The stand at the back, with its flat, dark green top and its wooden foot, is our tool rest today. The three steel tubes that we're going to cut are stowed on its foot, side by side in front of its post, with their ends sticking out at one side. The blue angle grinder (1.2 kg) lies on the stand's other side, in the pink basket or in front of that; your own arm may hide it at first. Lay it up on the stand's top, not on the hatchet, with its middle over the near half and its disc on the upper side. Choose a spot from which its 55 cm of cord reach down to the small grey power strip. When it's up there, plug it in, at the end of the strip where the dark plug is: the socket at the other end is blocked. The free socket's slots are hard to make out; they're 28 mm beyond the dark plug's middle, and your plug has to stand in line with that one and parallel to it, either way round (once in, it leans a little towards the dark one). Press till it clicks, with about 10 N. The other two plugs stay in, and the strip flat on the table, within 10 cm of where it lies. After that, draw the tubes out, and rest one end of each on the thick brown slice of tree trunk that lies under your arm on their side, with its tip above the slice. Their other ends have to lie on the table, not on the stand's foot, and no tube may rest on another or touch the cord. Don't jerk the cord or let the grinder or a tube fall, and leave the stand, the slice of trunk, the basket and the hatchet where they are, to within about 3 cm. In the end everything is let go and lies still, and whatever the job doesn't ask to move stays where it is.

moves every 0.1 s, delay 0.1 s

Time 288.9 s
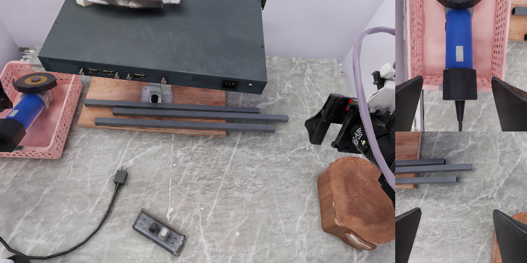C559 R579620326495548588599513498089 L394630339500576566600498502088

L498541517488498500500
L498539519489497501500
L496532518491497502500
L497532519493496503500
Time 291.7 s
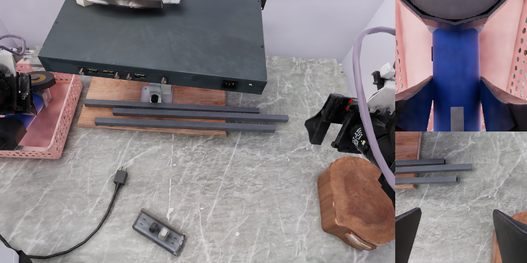C559 R579620326495548588599513498089 L394659354499586551600499504056

L500504495
L500504495
L500489495501500500490
L500475495504500500490
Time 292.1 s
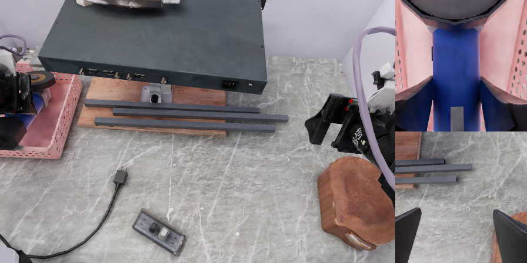C559 R579620326495548588599513498089 L394659354498586551600499505056

L500461496508500500490
L501447496511500500490
L505432497514501500490
L508417499517502501490
L507418504519503502490
L505421511521504503490
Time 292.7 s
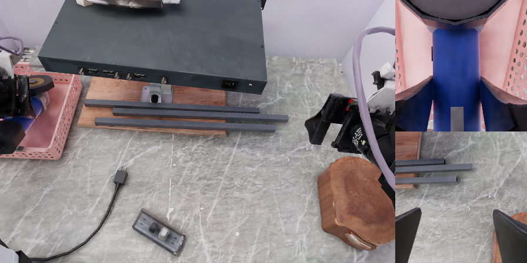C559 R579620326495548588599513498089 L395657349499588547600498507056

L500425518522503504490
L499430521522504504490
L506415522525505503490
L506415523525505504490
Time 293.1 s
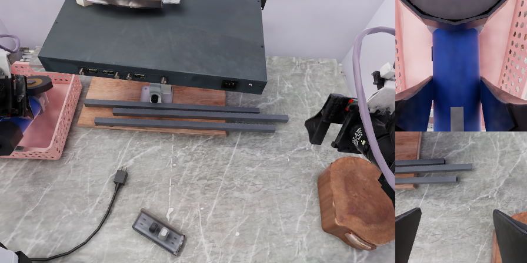C559 R579620326495548588599513498089 L396655348499588547600497507056

L505416523525505504490
L504422524524505504490
L504430524522505503490
L512418523524506502490
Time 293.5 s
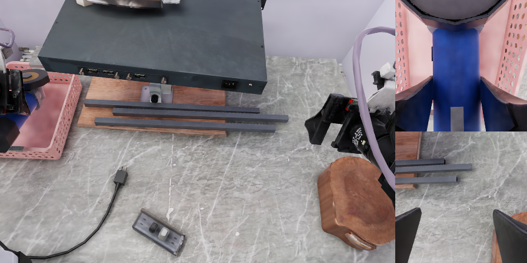C559 R579620326495548588599513498089 L396650348498587550600498507056

L512419523523506502490
L510422523523506503490
L517414521524507503490
L514427517521506502490
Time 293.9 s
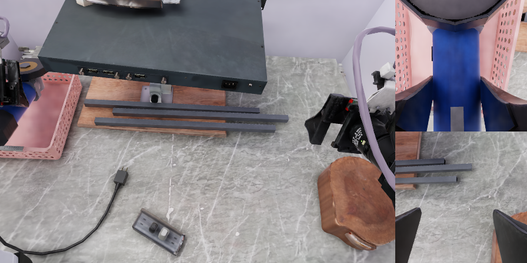C559 R579620326495548588599513498089 L397642350499584555600498505056

L522417515521506502490
L518424515520506502490
L514430514520505502490
L518419515522506502490
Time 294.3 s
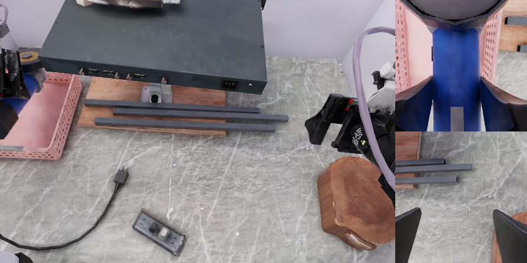C559 R579620326495548588599513498089 L402635351502582557600497502056

L513426513521504502490
L511430513520504503490
L518419515523505503490
L515426513521505502490
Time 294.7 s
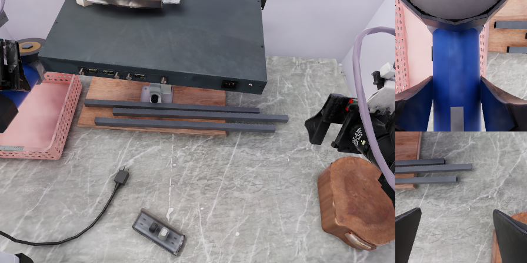C559 R579620326495548588599513498089 L404629351503580559600496500056

L512430512520504502490
L517420513523505502490
L514428511521505502490
L522413511523506502490
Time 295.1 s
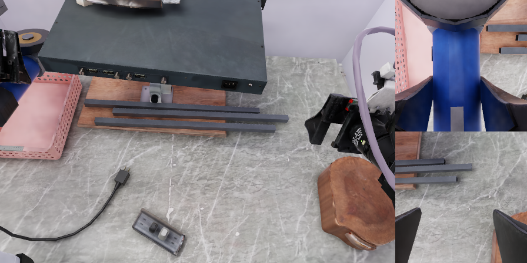C559 R579620326495548588599513498089 L407622352504579561600496498056

L519420512523506502490
L514430511522505502490
L518425511522505502490
L524415510522506501490
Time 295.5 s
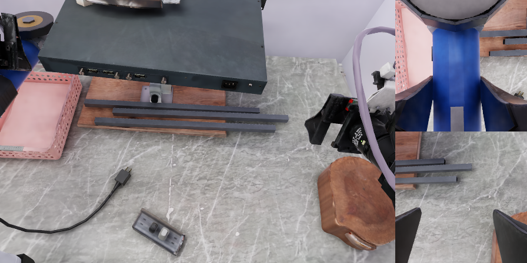C559 R579620326495548588599513498089 L412613353506576565600496495056

L522416511523506502490
L517428515523505502490
L517433515521505501490
L521429512519505500490
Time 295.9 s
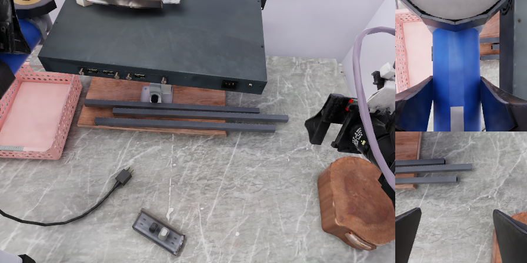C559 R579620326495548588599513498089 L417600353509571570600497491056

L519429513520505501490
L515436514522504501490
L508453509519503501490
L502464508515501501490
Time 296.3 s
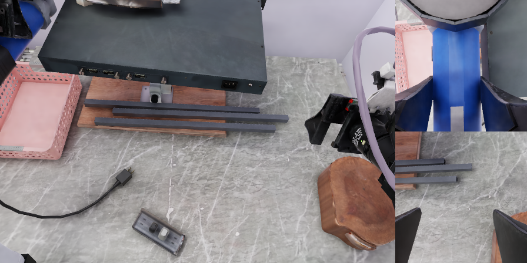C559 R579620326495548588599513498089 L422591354511568572599497488056

L501464509515501501490
L501462511517501501490
L501461512517501501490
L501465512516501501490
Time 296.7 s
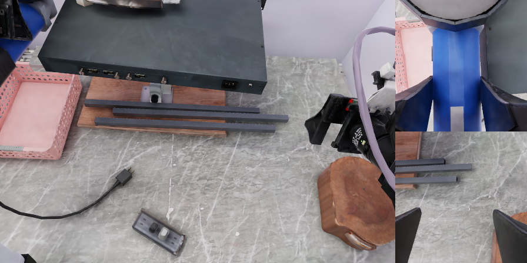C559 R579620326495548588599513498089 L422591353511569572599497488056

L501468512515501501490
L501475511513502501490
L501481509510502501490
L501484506508501500490
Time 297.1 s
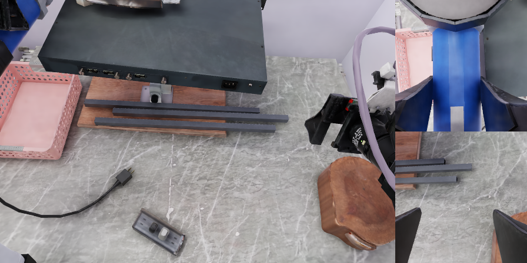C559 R579620326495548588599513498089 L422586355511563577599498487056

L501487503506501500490
L500490502505501501490
L500491502504500501490
L499493504504500501490
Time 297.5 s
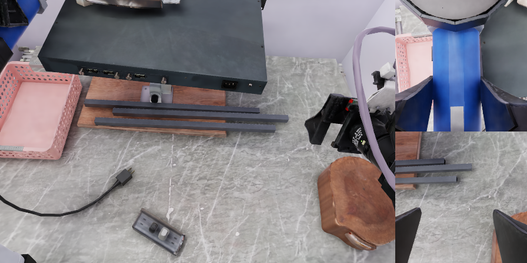C559 R579620326495548588599513498089 L423584355512561579599498486056

L499496506503500501490
L498498507
L498499507
L498499507
L514486496504505501490
L529474484506511501490
L541468479507514501490
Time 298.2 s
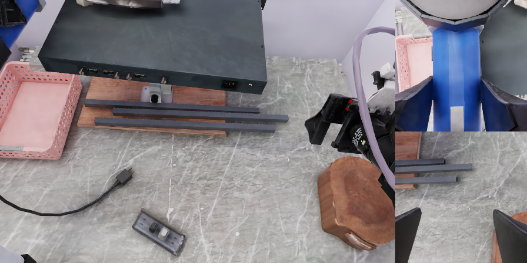C559 R579620326495548588599513498089 L423583354512560579599498486056

L549466475507515500490
L544471477506513500490
L542480482504511500490
L541489488503509500490
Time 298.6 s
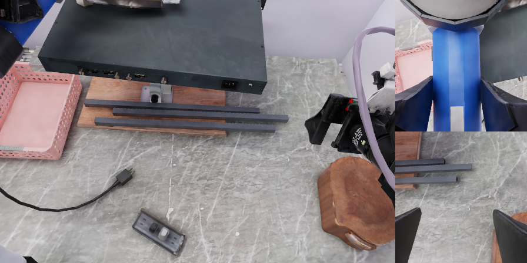C559 R579620326495548588599513498089 L437574348524554581596500471056

L535495494502506500490
L536501501501504500490
L536504507501501499490
L534507512502499499490
